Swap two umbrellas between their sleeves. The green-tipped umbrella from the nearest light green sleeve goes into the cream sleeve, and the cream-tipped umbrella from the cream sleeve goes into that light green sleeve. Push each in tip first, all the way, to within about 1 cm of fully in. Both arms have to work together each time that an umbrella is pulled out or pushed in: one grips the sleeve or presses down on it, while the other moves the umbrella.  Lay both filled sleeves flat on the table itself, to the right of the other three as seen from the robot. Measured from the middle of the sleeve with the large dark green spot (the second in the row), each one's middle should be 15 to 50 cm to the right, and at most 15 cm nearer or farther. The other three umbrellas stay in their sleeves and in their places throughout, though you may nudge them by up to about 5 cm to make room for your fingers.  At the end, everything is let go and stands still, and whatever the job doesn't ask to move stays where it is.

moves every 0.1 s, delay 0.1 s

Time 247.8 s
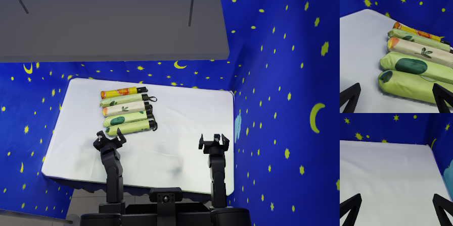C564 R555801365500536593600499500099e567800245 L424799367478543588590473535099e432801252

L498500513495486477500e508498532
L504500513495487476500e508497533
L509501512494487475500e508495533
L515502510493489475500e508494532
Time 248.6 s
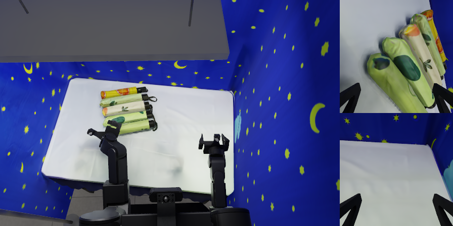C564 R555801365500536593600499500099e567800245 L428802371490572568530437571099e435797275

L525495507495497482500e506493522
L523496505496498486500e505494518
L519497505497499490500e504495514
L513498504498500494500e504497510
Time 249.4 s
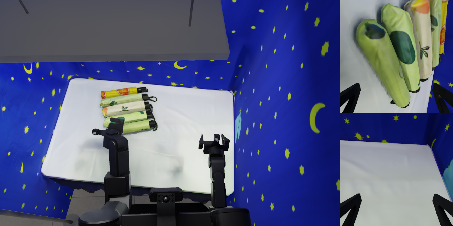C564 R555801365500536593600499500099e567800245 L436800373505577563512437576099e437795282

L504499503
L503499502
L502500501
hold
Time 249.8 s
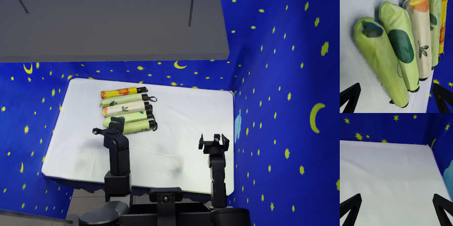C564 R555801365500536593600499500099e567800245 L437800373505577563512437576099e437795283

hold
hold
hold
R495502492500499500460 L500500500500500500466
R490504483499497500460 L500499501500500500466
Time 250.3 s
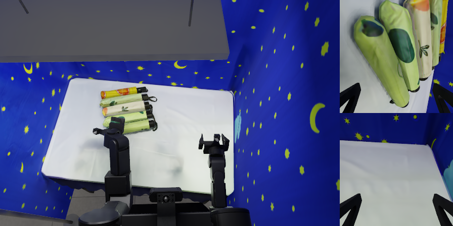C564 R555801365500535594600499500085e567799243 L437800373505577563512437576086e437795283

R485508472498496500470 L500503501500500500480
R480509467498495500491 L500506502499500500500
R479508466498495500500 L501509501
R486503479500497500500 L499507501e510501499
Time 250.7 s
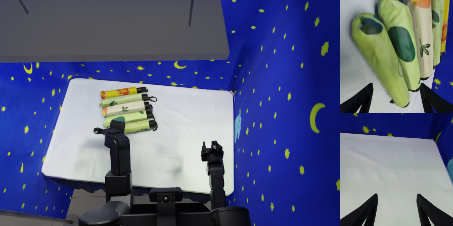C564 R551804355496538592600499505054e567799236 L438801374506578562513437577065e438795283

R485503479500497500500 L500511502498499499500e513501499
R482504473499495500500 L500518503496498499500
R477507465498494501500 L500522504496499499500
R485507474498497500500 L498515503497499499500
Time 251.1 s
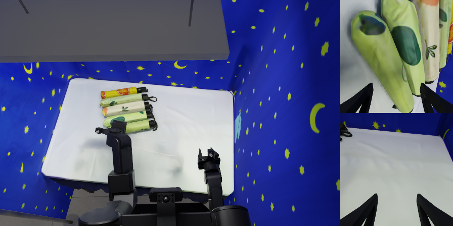C564 R545806345491539592599499510054e566797227 L439806375504580560514440578065e442795284

R486504479499496500500 L499513501497499498500
R484502479500495501500 L498511504498499499500
R484504475498495500500 L498512504
R487507476497496500500 L499511502498500499500
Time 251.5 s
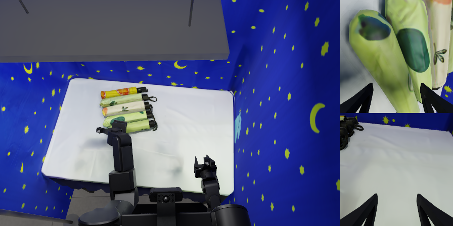C564 R540808337486540590599500516054e566794219 L438810377504581558514442580065e443795284

R491501485 L499509501
R493501489500497500500 L498507502499499499500
R493502489500497499500 L498507503
R494503490 L498506502499499499500
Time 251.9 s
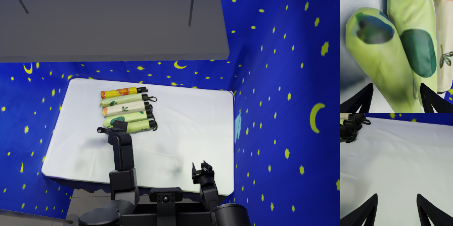C564 R537810331482541589598500519054e566792213 L438813378504582557514443581065e444795285

R495502490499498499500 L498506501e495499502
R495501492499497500500 L498506502499499499500
R496500493 L494504501
R498500495 L494504502499499500500
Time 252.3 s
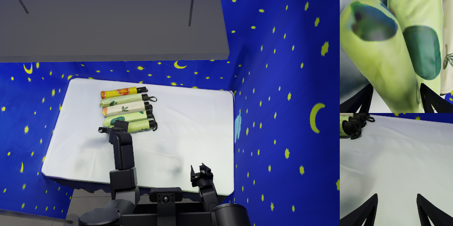C564 R535811328480542588598500522054e567791211 L439816379505583556513444582065e444794285

R498500497 L494505502
R499499498 L495504502
R499499498 L495503500
R499499498 L494501500
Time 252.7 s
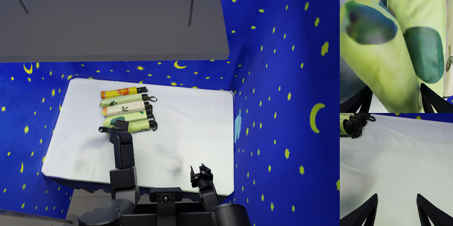C564 R535811328480543588598500522054e567790211 L439817379505583555514445582065e444794286

R499499498 L494501499
R499500498 L494501499
L494501499
L496501499
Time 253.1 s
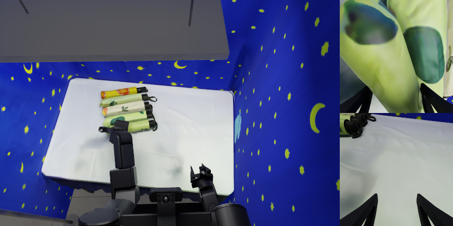C564 R534811327480543588597500523054e567790211 L439817379505583555513445582065e444794286

L496501499
L497500499
L497500499
L497500500
L497500500
hold
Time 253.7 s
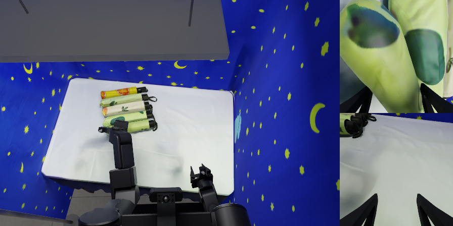C564 R534811327480543588597500523054e567790211 L439817379505583555513445582065e444794286

hold
hold
hold
L501500500499500500473
L501500500499500500473
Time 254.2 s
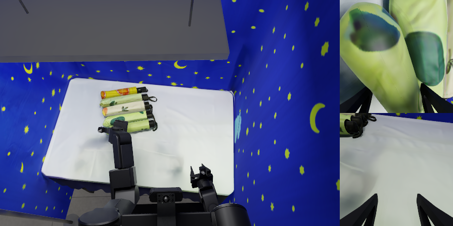C564 R534811327480542588597500523054e567790211 L438817379505583555513445582064e444794286

L500500501500501501476
L499500501500501501476
L499500500499500500476
hold
hold
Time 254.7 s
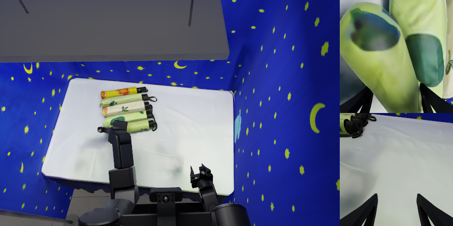C564 R534811327480542588597500523054e567790211 L438817379505583555513445583062e443794286

hold
L500499500
L500491499503500501490
L500483499506500501490
L501472498511501502490
L502460499517503503478
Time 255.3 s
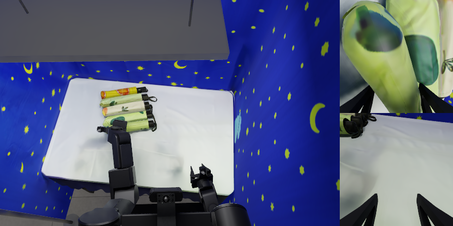C564 R534811327480542588597500523054e567790211 L437814380504582557513443581060e443794285

L506455500519505502479e494506483
L510454500519507502479e492505486
L519462502514512503479
L528472502508514502490
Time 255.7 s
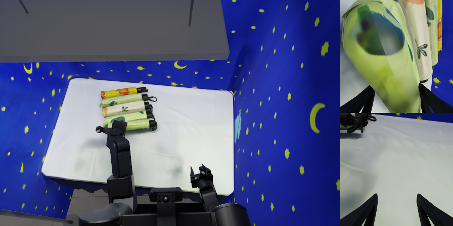C564 R534811327480542588597500523054e567790211 L440802378507569572522428566059e441796279

L538484502503517502490
L542489501501517502490
L530489503501513502490
L531489505501513502490e488492516
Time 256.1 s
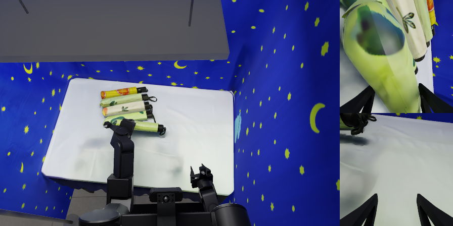C564 R534811327480542588597500523054e567790211 L452801378520570569536430561059e437796280

L534490505500515502490e487490519
L529491504500513503490
L531491504500512502490
L536492503499515501490
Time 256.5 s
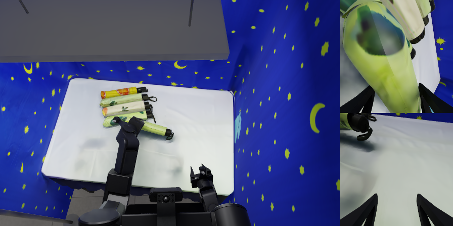C564 R534811327480542588597500523054e567790211 L465801379531573561549433556059e433793286

L531491504500513501490
L531491505500513501490
L536493503499515501490
L533492503500513501490
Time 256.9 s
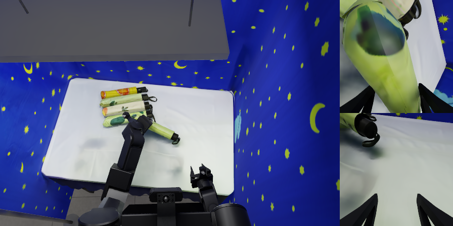C564 R534811327480542588597500523054e567790211 L475801380539576553559436549059e433790292

L534491503500513501490
L540492502499516501490
L536492502499513500490
L535492502499512500490
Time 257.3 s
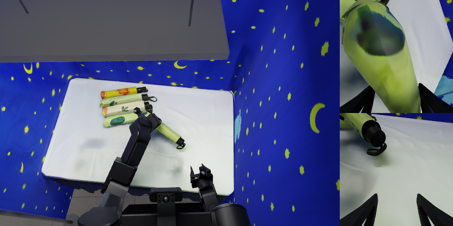C564 R534811327480542588597500523054e567790211 L485802380544579542570440539059e433786299

L544493500498516500490
L542491501499514499490
L544490501499514499490
L546494499498516500490e514480525
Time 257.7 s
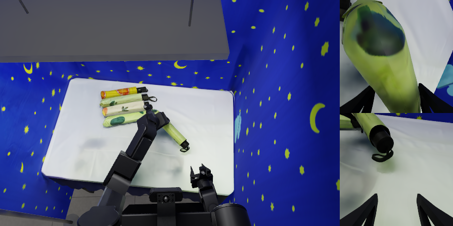C564 R534811327480542588597500523054e567790211 L497802381550581530577442528059e436780306

L540493500499514500490e512480524
L538494501500514501490
L543496500498515500490
L541493500498513500490
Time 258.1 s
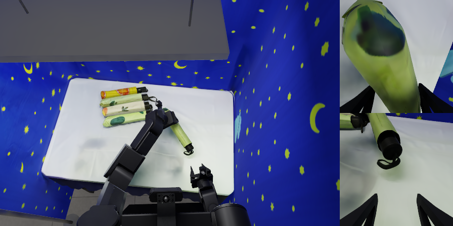C564 R534811327480542588597500523054e567790211 L509804382552584517582445515059e439774314

L539499497498511499490e519481518
L534507497498511499490e517482516
L521505500500508502490
L514508499500503500490
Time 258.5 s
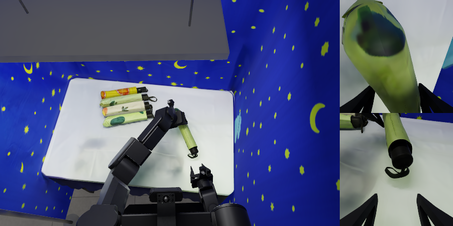C564 R534811327480542588597500523054e567790211 L518807381553585507584447506059e444769319

L513508498501502498490
L515510495500502498490
L517508493499503498490
L517505492499503497490e506497502
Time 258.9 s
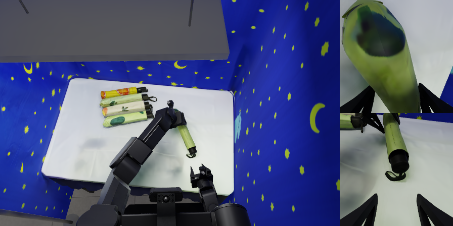C564 R534811327480542588597500523054e567790211 L517813383552585508585448505059e445768319

L516504493500502497490e505497502
L509505495
L508504498
L507506497
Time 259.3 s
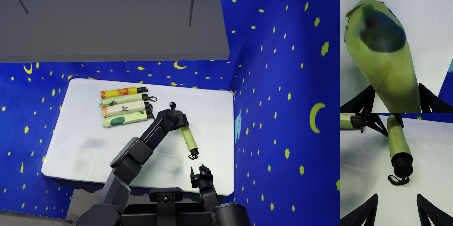C564 R534811327480542588597500523054e567790211 L520814382555583507583445504058e446768320

L506507496
L506507496
L507505496
L507503495
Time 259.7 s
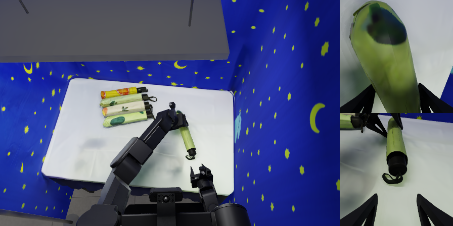C564 R534811327480542588597500523054e567790211 L520816383555583507583445504058e446768320

L507503496
L507502496
L507502495
L507502495
L507500496
L507500497
L505500497
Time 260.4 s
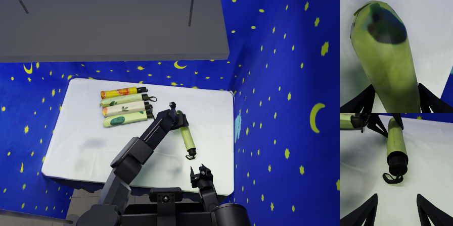C564 R534811327480542588597500523054e567790211 L521816383555583508583445503058e447768320

L503500498
L501500499
hold
R500502505500500500495
R499504509500499500495
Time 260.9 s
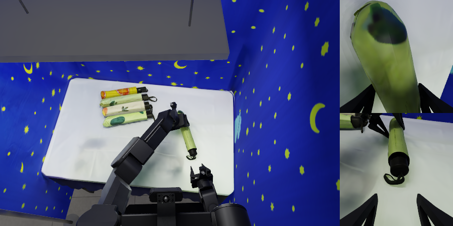C564 R534811327480542588597500523053e567790211 L521816383555583507583445503058e447768320

R498508519
R497511529500498500500
R496511532
R497511527
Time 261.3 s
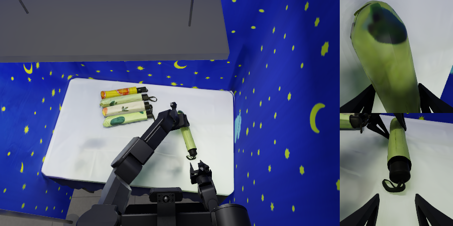C564 R533813334478542588597499525049e567793217 L521816383555583507583445503058e447768320

R497511518499499500500
R496508515
R496505515
R496503515
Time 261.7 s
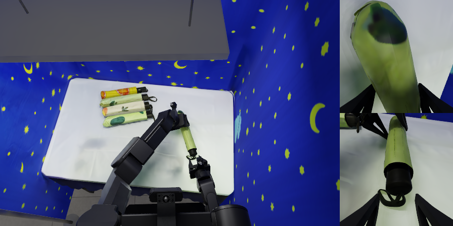C564 R532816340477543588597499526049e567795224 L521816383555583507583445503058e447768320

R496502513
R497503511
R496502511
R496501511
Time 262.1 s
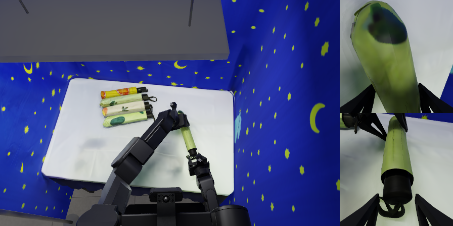C564 R532817343477543587597499526049e567797227 L521816383555583507583445503058e447768320

R495501511
R495501510
R496501508
R497500505
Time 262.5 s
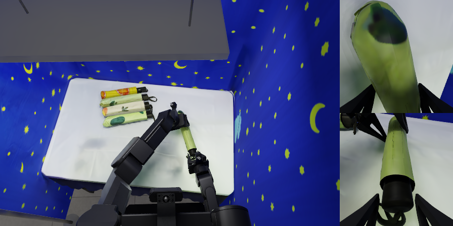C564 R531817346477543587597499526049e566797230 L521816382555583507583445503058e447768320

R497500504
R498500504
R497500504
R498500504
R499500502
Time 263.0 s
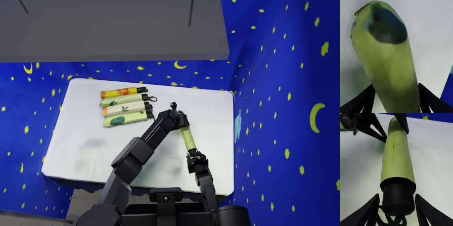C564 R531817346477543588597499526049e566798230 L521816382555583507583445503058e447768320

hold
hold
hold
R500500500500500500460 L500500500500500500507
R500500500500500500460
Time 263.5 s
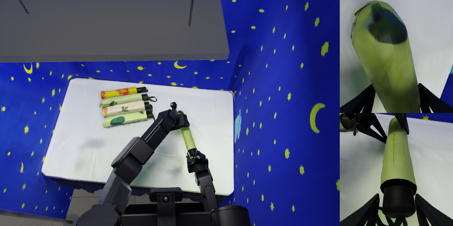C564 R531817347477542588597499526045e566798231 L521816382555583507583445503058e447768320

R500500500500499500461
R500500500500500500461
R500500500500500500461
hold
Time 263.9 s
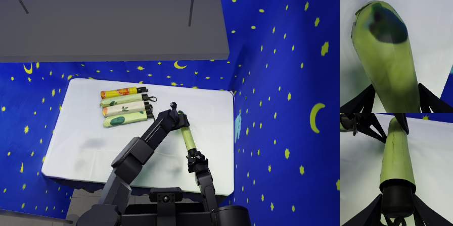C564 R531817347477542588597499526040e566797229 L521816382555583507583445503058e447768320

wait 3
R500500499
R501500498
R503500491
R505500483
R507501470
R509501460
R508500471 Le497494504
R508500472 Le497494505
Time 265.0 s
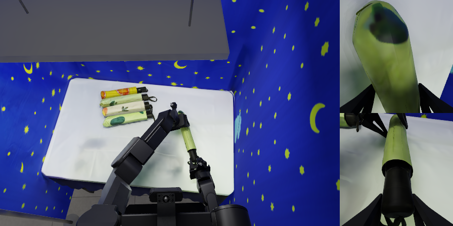C564 R534817336478542588597499525040e568794220 L523816382556582506582443504058e447767320

R506499467 L496499503
R507501461 L496498503
R508500460 L497498504
R508499461 L497498504
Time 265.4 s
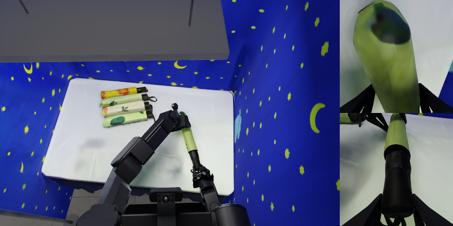C564 R536817327478542588597499525040e570789211 L523816381556583506583444504058e447767320

R508500462 L497499503
R508500462 L498499502
R508499462 L497499502
R509500462 L497499502e496493505
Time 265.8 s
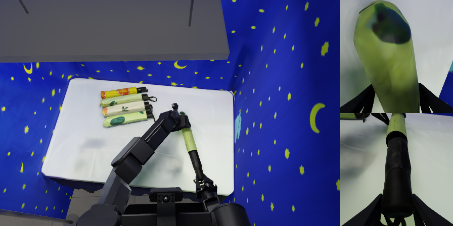C564 R540818312477541588597500525040e573780198 L523816381555583506583444503058e447767321

R510500461 L497500502e495493505
R509499461 L494501503
R509499462 L495500504
R511498463 L496500503
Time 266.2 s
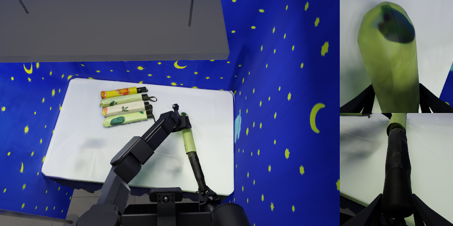C564 R542818298476542588596500526040e576769188 L524817380556583505583444502058e446766321

R513495464500501499490 L496499502
R511495471 L497499502
R514488479502503499490
R516483484504506500490 L503500498
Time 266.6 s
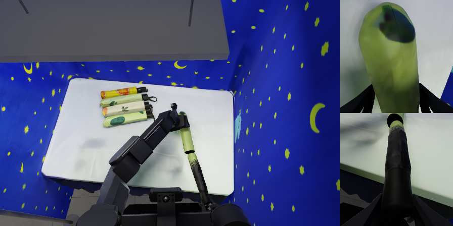C564 R546817286477542588597500525040e577759180 L522817382555583507583445503057e445765322

R513484489504505500490 L505500497
R510481497504505500490 L504500498e500495504
R511477505506507500490 L504500498e500494504
R512474507507508501490 L498500502
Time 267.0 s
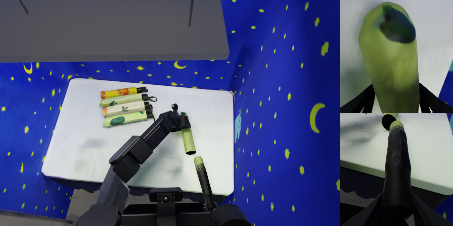C564 R551815283484540590598499518040e576754176 L524817380556583505583444502057e445765322

R508477504505507501490 L497500502
R507481502504505500490 L498500501
R505484503504504500490
R506484504504504500490
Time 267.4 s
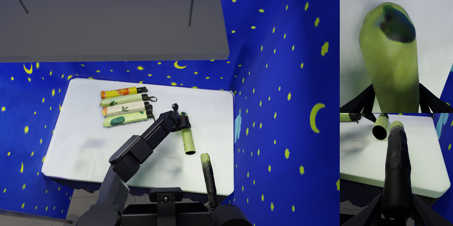C564 R553811283489537592599499512040e573753174 L523817381555583506583445502057e445764322

R507483504504504500490
R507482504505504500490
R507482503505504500490
R505485503503503501490
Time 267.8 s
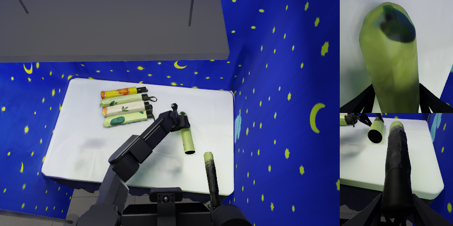C564 R555809284493535593600499508040e572753174 L523817381555583506583445503057e445764323

R503487502503502500490 Le499496503
R502488503503501500490 Le499496503
R502488503 L498500501
R502489503
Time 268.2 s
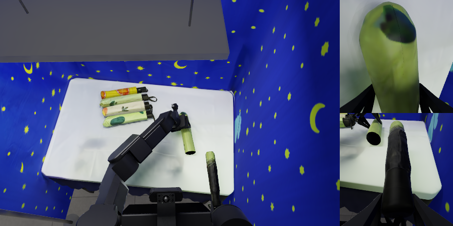C564 R555809284494535593600500507040e571752173 L523817381555583506583445503057e445763323

R502488503503501499490
R502491502
R501496500
R500498500
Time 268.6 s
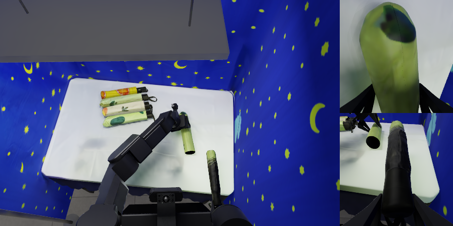C564 R555806285494533594600500506040e571752173 L523817381555583506583445503057e445763323

hold
hold
hold
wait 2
R500501508 L501500500500500500514
